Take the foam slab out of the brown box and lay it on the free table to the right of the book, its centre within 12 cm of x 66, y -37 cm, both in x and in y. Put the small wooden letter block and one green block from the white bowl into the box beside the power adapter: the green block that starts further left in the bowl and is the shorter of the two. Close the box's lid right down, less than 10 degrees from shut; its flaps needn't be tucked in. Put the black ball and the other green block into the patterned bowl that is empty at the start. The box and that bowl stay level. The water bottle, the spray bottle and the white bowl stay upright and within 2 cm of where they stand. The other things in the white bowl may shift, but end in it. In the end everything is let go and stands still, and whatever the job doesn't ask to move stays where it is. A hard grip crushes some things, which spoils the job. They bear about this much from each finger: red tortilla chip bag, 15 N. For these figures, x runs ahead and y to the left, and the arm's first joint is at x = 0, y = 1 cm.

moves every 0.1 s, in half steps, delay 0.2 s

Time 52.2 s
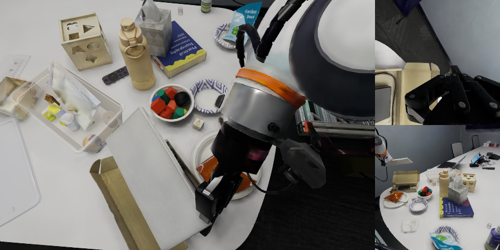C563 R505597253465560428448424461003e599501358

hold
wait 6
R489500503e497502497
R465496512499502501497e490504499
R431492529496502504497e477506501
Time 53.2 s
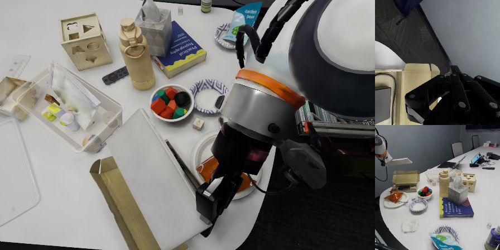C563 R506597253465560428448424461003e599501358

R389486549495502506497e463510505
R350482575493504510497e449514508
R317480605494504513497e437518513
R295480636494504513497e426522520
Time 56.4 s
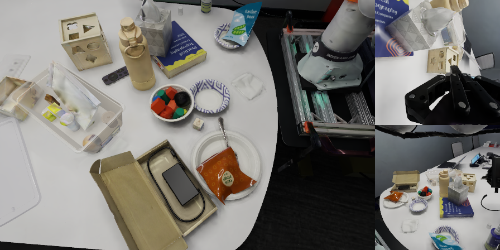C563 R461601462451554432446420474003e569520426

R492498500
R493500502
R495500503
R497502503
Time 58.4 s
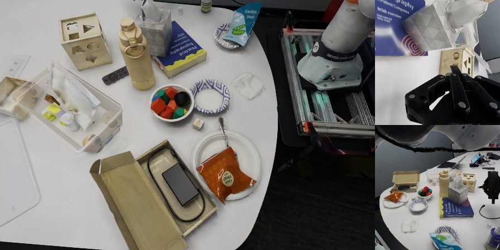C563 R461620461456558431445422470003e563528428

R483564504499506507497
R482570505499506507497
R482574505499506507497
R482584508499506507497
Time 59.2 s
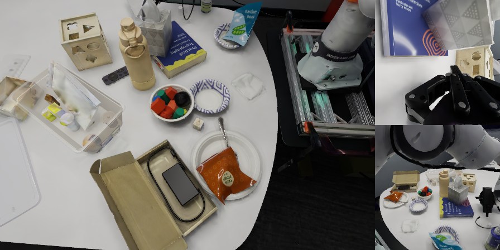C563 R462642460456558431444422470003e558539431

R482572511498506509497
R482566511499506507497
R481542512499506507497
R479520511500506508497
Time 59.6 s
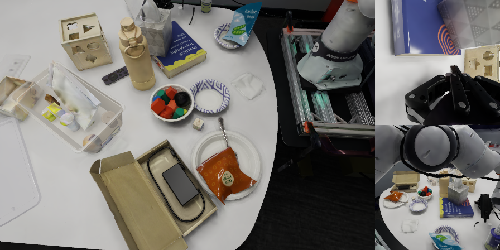C563 R462653460457558431445422470003e556546433

R479504511499506510531
R481502510499508507531
R485502508499508507529
R485500508499508507520
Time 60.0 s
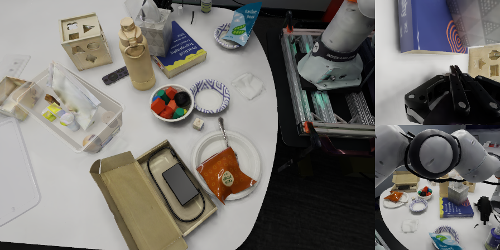C563 R462658461457558431445422469009e555550434

R489500506497506506510
R493498505
hold
hold
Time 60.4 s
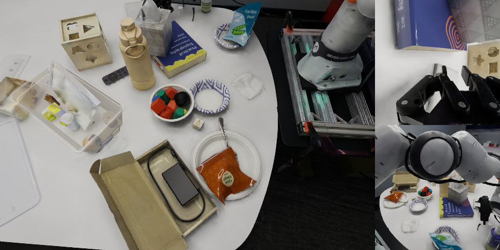C563 R460658461453556432446421471034e555550434

hold
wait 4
R507510501505500491500
R510518504510500482500
R517526505514498475500
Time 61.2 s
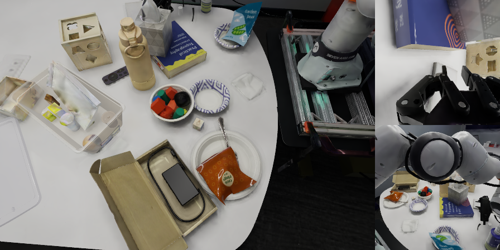C563 R459658462452555432447420472034e556550435

R523530504515498468500
R524530506516498464500
R525530509516500464500
R538512518513500471500
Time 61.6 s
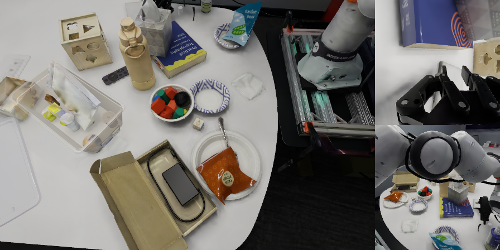C563 R460661463457563435441426468034e554550433

R554498527509500478500
R563456532514502478500
R568418532520506472500
R569382519526508465500
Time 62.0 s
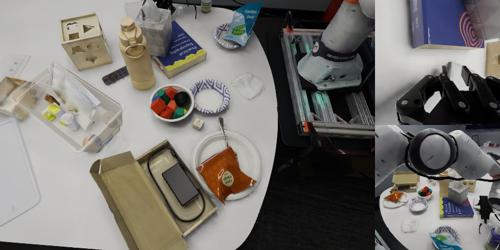C563 R463664465464571439434435463034e553549430

R567360503532510461500
R573362487535512461500
R582374480536512463500
R594390476535512464508
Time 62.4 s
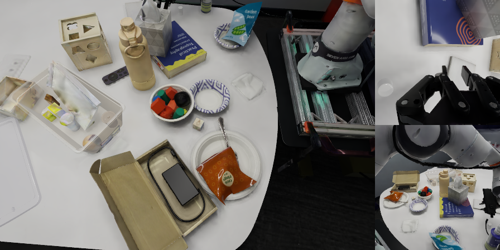C563 R469650471473583450425450457034e555538424

R601400477534512466508
R594418479528512472508
R582434480523512477500
R564458482513510485500
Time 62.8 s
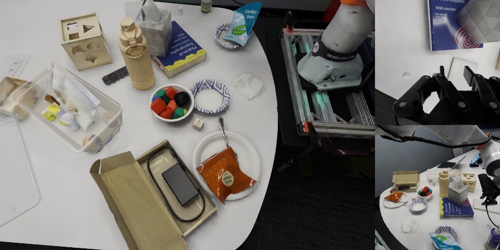C563 R477634471486594468417472451042e559523411

R550478486507508490500
R542492489502506491500
R535496494501504493500
R531496495501504493500
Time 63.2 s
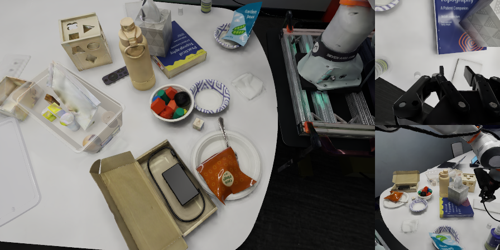C563 R482628469491597476415480452044e564516405

R528494496501504496500
R522492493
R515492492
R508492494
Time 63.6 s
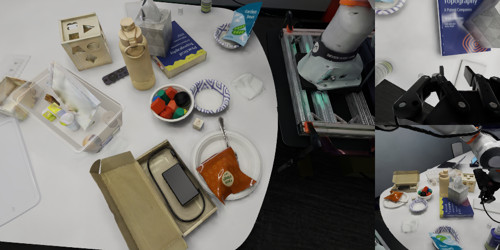C563 R485628469493597477414482453044e564515405

R503496497
hold
R497504503
R497504503
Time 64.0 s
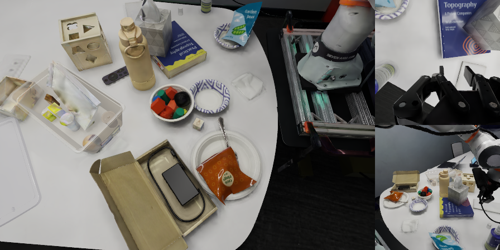C563 R486627468493597476413482454044e566513404

R497504503
R497504503
R497504503
R497504503
R497504503
R497504503
R497502503
R497502503
R496500502
R496500502
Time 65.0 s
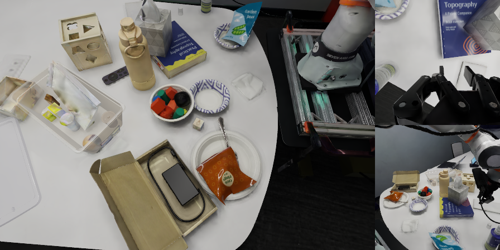C563 R487627468493597477413483454044e566513404

R496500502
R496498502
hold
hold
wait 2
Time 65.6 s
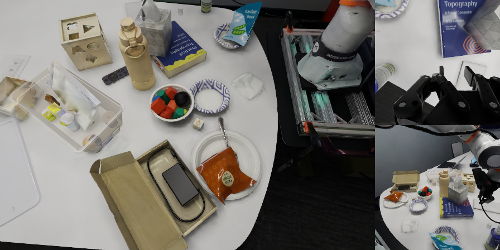C563 R486627469493597477413483453044e566513404

hold
R507494471500496500500
R512488441501492499500
R515486435503492500500
R525482418503492500500
R538478410504492501500
R546476401504492501500
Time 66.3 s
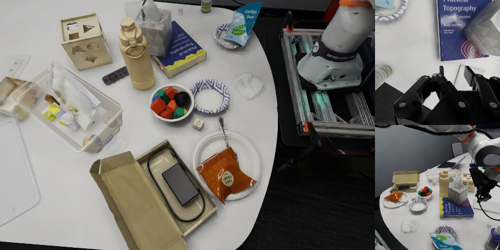C563 R485627463495597478415484450044e567512402

R544478418501494501500
R548480414500494503500
R552484412503494503500
R556486405503492503500
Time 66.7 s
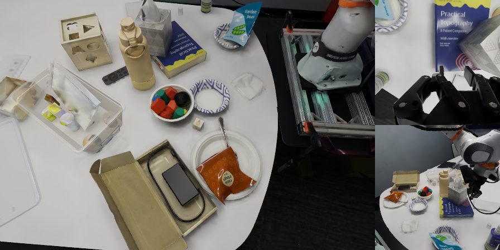C563 R488625452496598480418486445044e573507397

R548488417503494503500
R549488412500494503500
R553490411500492503500
R558492405502492504500
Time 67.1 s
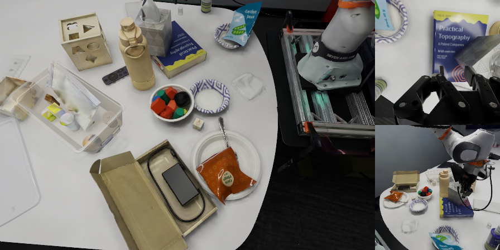C563 R491624443497598482420487441044e580502395

R549492421502494504500
R549490412502492504500
R550490408500492503500
R551492398502490504500
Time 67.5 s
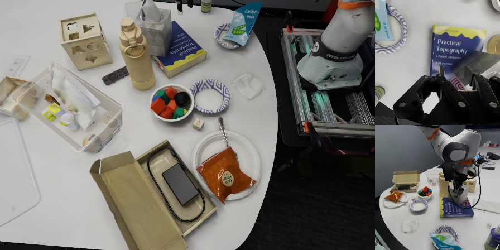C563 R497624431499599484423489437044e589498394

R543492415499492504500
R542492411500492506500
R542492408502492504500
R543494399502490504500
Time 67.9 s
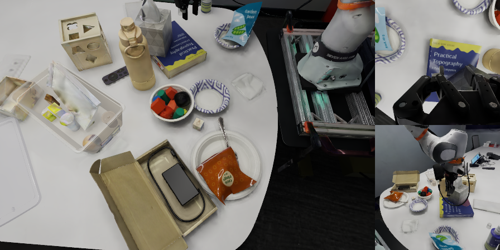C563 R501624421499599486426490433044e596495394

R536494414500492503500
R533494412500492503500
R531494412502492504500
R531494402502490504500
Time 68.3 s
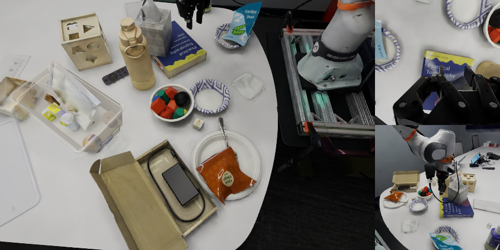C563 R504624409500599488429491430044e602494395

R528494418502492504500
R525494415502492504500
R521494414503492503500
R519496404503490503500
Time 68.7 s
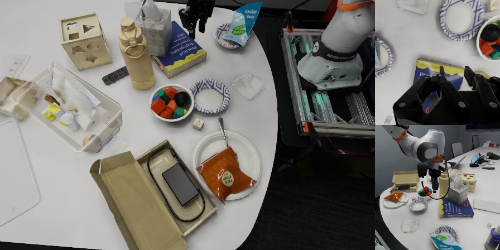C563 R507624396500599489433492426044e605493395

R517496421503492503500
R515498420503492503500
R514498418503490503500
R512498409503490503500
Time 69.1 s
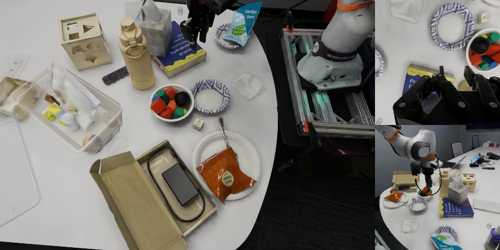C563 R507623384500600491437493423044e606493393

R510498426503492503500
R509502424504492501500
R506506422504490501500
R501508412507490501500
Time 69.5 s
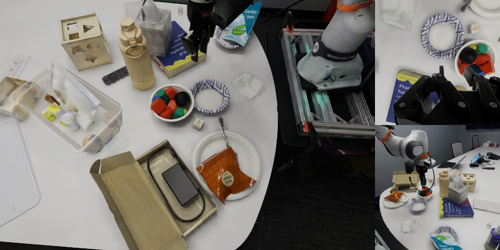C563 R508623372500600492441494420044e606493391

R497508428507492501500
R496518427507492501500
R494528425507490501500
R495536418507490501500
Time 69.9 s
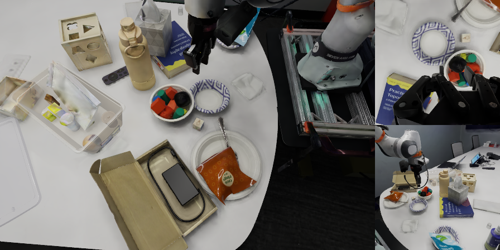C563 R508623360500600494445495417044e605493388

R498530434506492500500
R500546441506492500500
R500560446504492501500
R501574445504492501500
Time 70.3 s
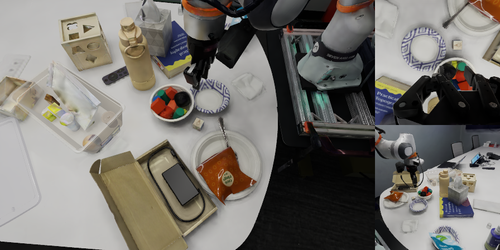C563 R508627349500600496450497414044e600494383

R502560456504494501500
R503566460
R502566464503496500500
R502564467
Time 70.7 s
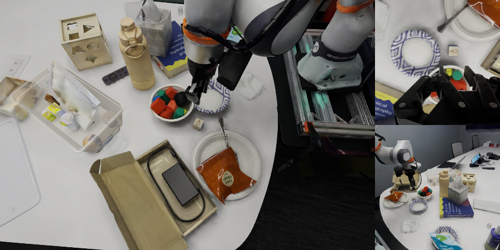C563 R508636343500600499453499412044e594497377

R504560469501496499500
R503550473
R503542479
R502534483
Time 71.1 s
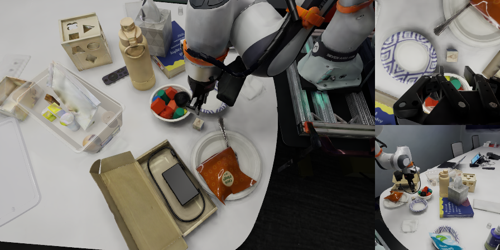C563 R509645339500600501456501410044e588500372

R504528487
R504524487
R504520487
R505520488
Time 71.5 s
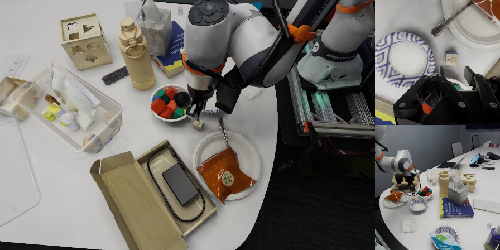C563 R508651338500600501456501410044e584503370

R505520488
R505516488
R504510490
R504506490
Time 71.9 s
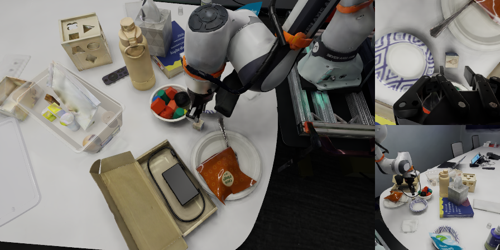C563 R508653338500600501456501410044e583504368

R505502491
R505500491
R505500491
R505500494
